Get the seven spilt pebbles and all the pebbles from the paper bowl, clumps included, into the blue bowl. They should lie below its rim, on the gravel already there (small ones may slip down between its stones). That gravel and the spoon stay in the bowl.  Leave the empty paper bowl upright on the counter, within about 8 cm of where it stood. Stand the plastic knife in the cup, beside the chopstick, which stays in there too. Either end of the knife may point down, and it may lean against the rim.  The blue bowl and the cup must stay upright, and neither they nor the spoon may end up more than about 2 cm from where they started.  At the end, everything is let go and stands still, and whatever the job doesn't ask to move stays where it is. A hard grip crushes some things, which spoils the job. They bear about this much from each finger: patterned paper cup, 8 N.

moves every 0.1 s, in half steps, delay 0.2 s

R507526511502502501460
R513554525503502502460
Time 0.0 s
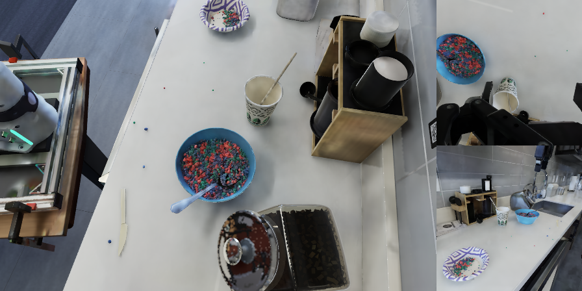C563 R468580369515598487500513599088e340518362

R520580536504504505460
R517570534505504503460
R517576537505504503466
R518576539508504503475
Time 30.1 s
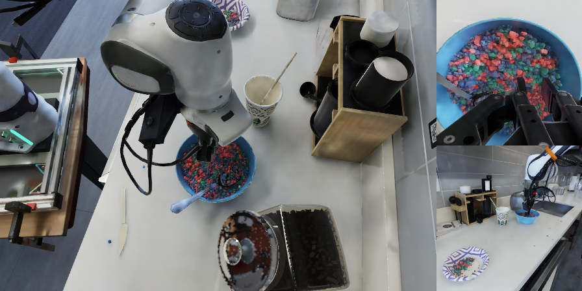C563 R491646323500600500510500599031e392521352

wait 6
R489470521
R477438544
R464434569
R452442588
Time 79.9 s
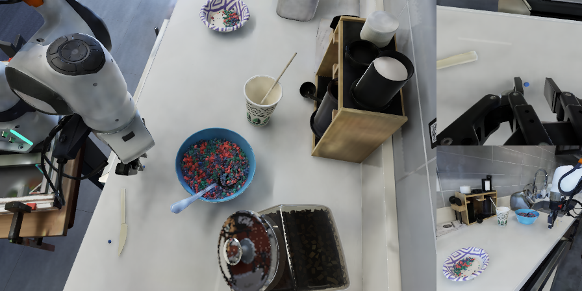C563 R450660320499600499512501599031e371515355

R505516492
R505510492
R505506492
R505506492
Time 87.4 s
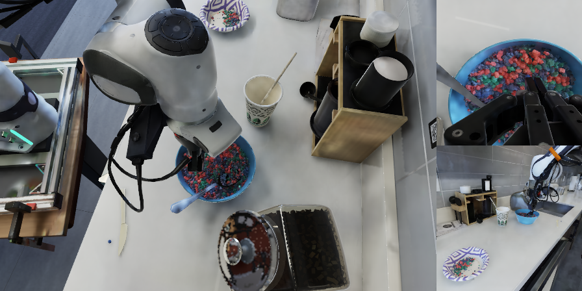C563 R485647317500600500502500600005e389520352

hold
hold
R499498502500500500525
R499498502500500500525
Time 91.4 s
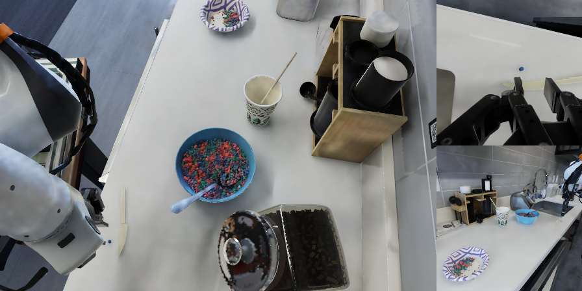C563 R438651277500600501501499600031e373517347

R498546496
R498540496
R498534496
R498530499
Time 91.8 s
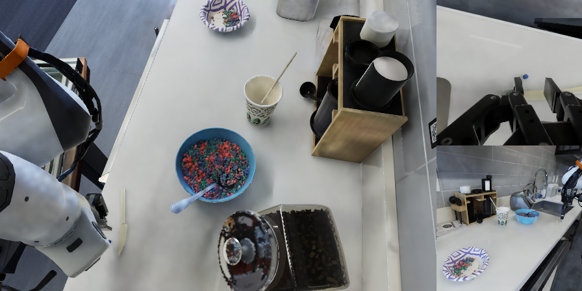C563 R438657277500600501501499600031e377518345

R498530499
R498528499
R497524501
R499518502
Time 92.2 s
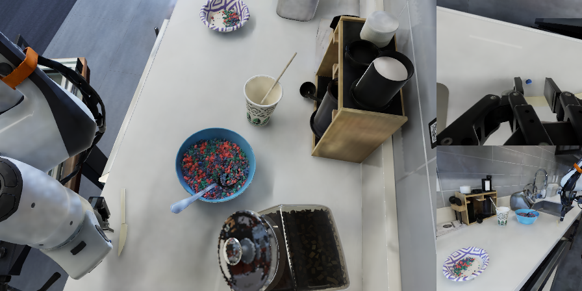C563 R437660277500600501501499600031e379518344

R499514502
R499510502
R501508503
R501508503
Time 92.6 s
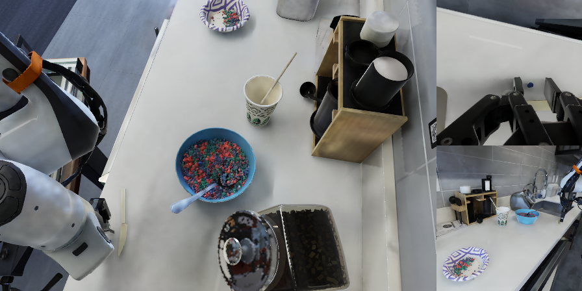C563 R437661276500600501501499600031e380519344

R501508503
R501506503
R502504501
hold
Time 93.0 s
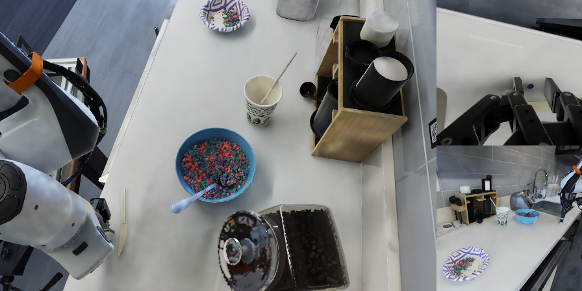C563 R437662277500600500501500600031e381519343

hold
hold
hold
R498498499500500500470
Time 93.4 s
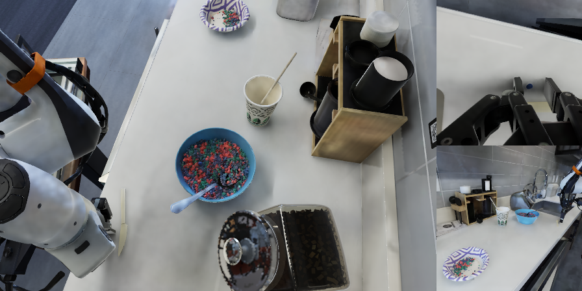C563 R437662277500600500500500600031e381519343

R500498500500498500470
R500500500500498500473
R500500500500500500483
R500500500500500500493
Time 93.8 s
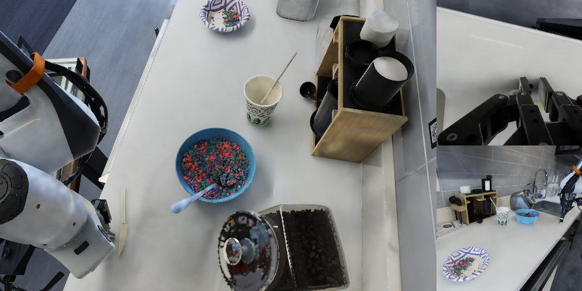C563 R437662277500600500500500600007e381519343

R500500500500500500495
R500500500500500500495
R500500500500500500495
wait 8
R520466517500504500495
R540432534500506500495
R562402555499510502495
R572382569501512503495
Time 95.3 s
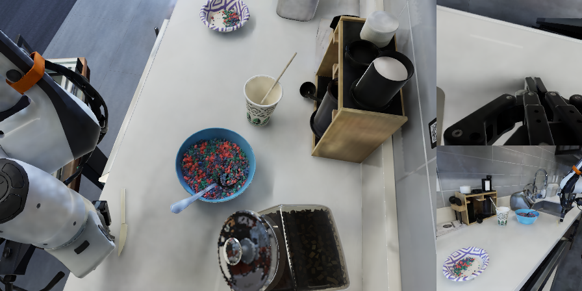C563 R440659278501600500501500600006e378518345

R572390573501512503495
R564410568501512503495
R553430559500512504495
R552454556500512507495
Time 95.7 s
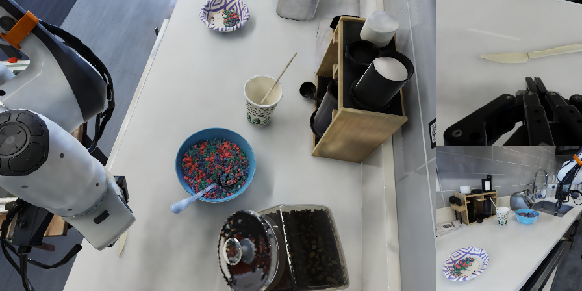C563 R452647288503600500504500600006e374516349

R555466556499512509495
R558474558499512509495
R563482558499512509495
R567488559499512509495
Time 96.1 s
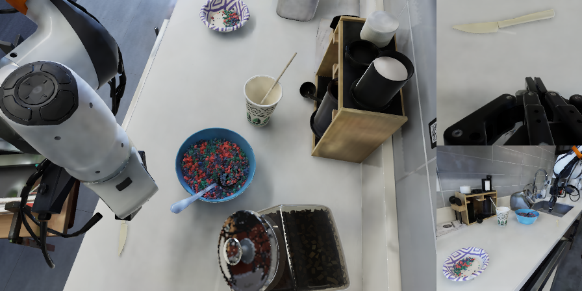C563 R461641297504600501508499600006e373516351

R567494556499512509495
R570502558499512509495
R570506558499512509495
R568508554502512508495
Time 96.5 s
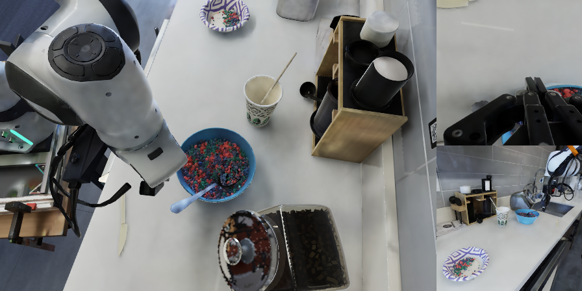C563 R471640307504600500511500599006e376516352

R551506539502510508495
R542512531502510508495
R533514523502510508495
R530516524500510507495
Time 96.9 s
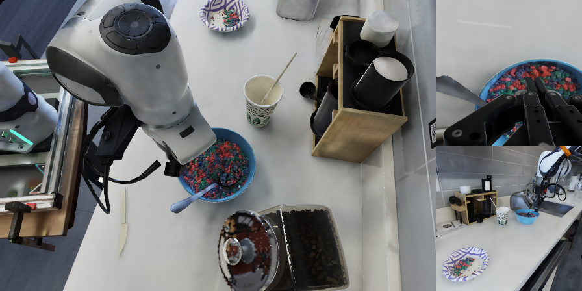C563 R480642314503600500513500599006e382518353

R527516521500510507495
R525514520501510506495
R523512517501510506495
R520510513500508504495
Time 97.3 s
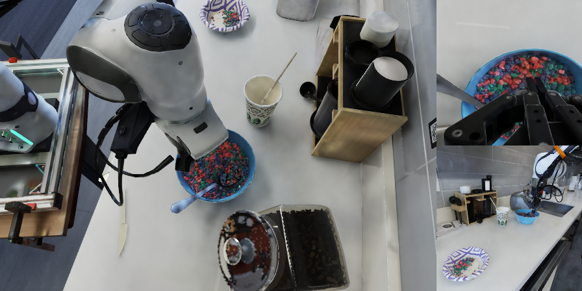C563 R483644317502600500515500599006e386519353

R520508513500508504495
R520508513500508504495
R520508513501508503495
R515506510501508503495
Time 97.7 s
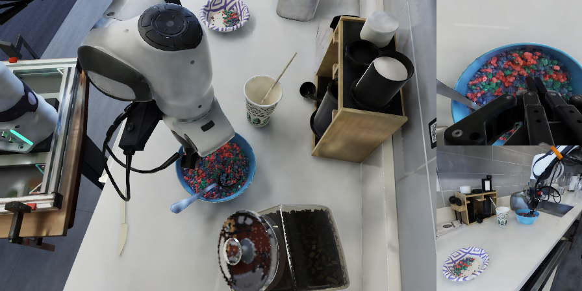C563 R485646319501600500516500599006e388519353

R511504505501506503495
R510502504499506502495
R508500503499506502495
R508500503499506502495
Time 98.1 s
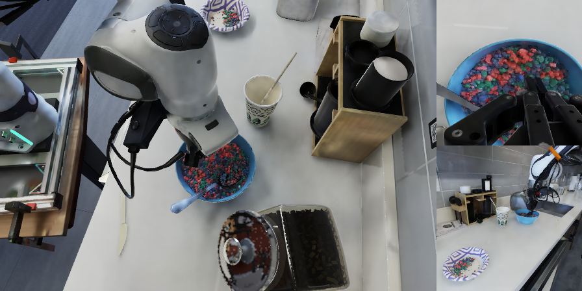C563 R486646320501600500517499599006e389520353

R508500503499506502495
R506500501
R504502500
hold
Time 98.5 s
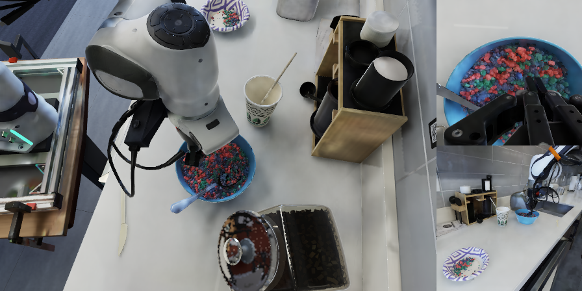C563 R487646320501600500519499598006e390520353

R498500496
R496500495
R495498497
R495498497
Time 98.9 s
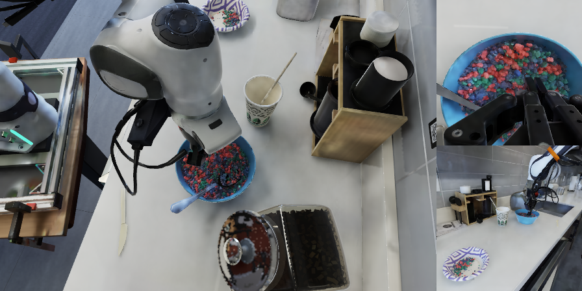C563 R488647320501600500520500598006e390520353

R495498497
R495498497
R495498497
R497498498
hold
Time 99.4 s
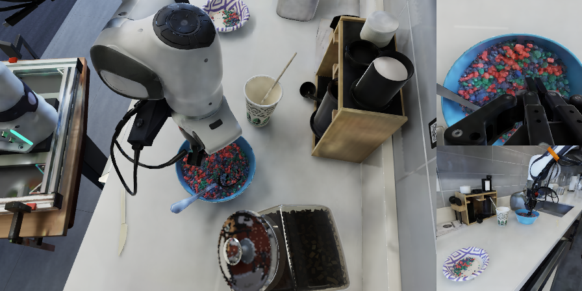C563 R488647320500600500519500598006e391520353

hold
hold
hold
R499498502500500500525
R499498502500500500525
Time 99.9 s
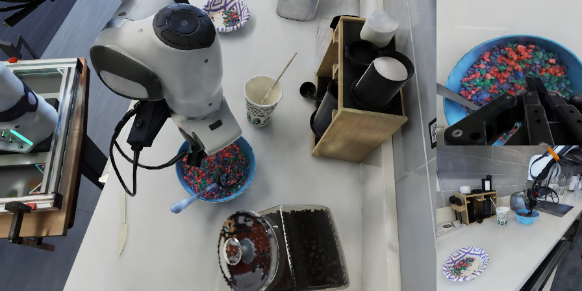C563 R487647320500600500519500598006e391520353

R499498502500500500523
R499498502500500500514
hold
hold
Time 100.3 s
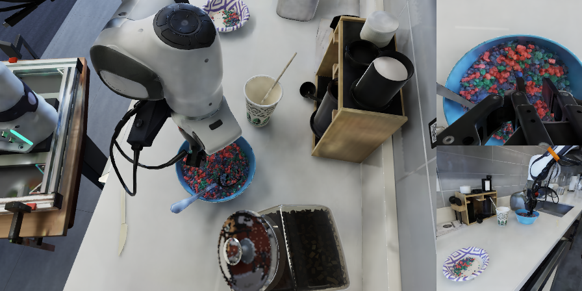C563 R487647320500600500519500598031e390520353

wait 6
R496478521493486496495
R495454542486472492495
R491448570482464487500
R485450592482462484500
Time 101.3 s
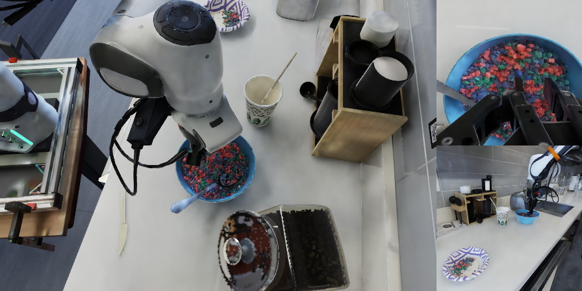C563 R488643322501600496512504599026e387519354

R482464593485466483500
R481480594487468483500
R483494595487470483500
R483500598487468483500
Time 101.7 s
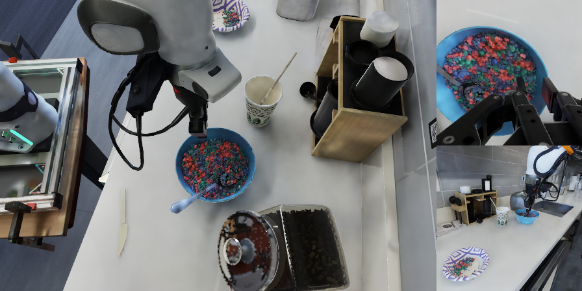C563 R487637333506599488497512599026e380517357

R488504575492476486500
R489504578492476486500
R491502582491474485500
R491504589489470484500
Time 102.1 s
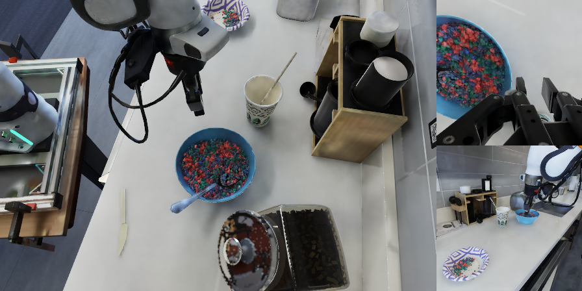C563 R485636346514598482483520597026e373515360

R489504604489468484500
R487504607490466482500
R486502605490466482500
R486502605491466485500
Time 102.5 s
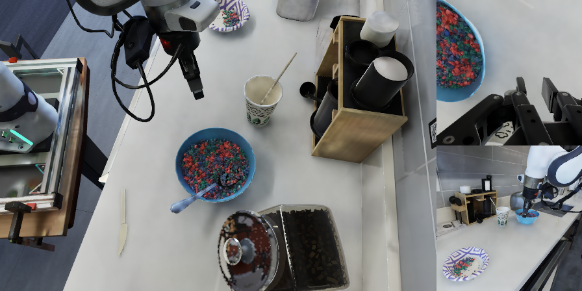C563 R484637358521595478471528592026e370515362

R486500605491466485500
R487500603491466485500
R488500606491466485500
R486502609491466485500
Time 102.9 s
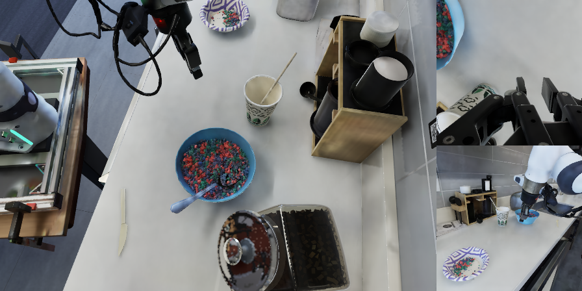C563 R483636371531592474459537583026e367515364

R487502607492466486500
R486502609493464489500
R485502611493464489500
R486504609493466489500
